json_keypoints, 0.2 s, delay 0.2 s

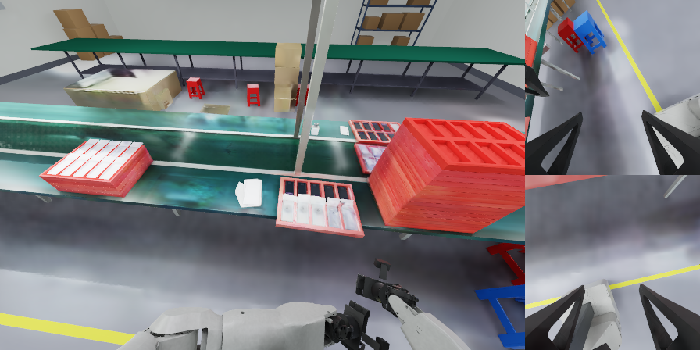R 318 -358 81, 38 -14 -91, -34 -94 1, 82. L 195 -299 58, -2 -75 -67, -83 38 -41, 89. Base. Camera 157 59 881, 69 0 -72, 0 -100 0
{"right": {"points": [272.8, -341.4, 191.2, 335.4, -310.4, 81.1, 301.2, -406.4, 81.8]}, "left": {"points": [197.2, -209.2, 137.6, 149.9, -278.0, 35.6, 240.6, -319.5, 79.9]}, "base": [0.0, 0.0, 0.000]}

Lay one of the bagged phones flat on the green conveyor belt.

{"right": {"points": [272.8, -341.7, 191.3, 335.3, -310.7, 81.1, 301.1, -406.5, 81.8]}, "left": {"points": [197.3, -209.1, 137.6, 150.2, -278.0, 35.6, 240.6, -319.4, 80.0]}, "base": [14.9, -12.7, 0.019]}
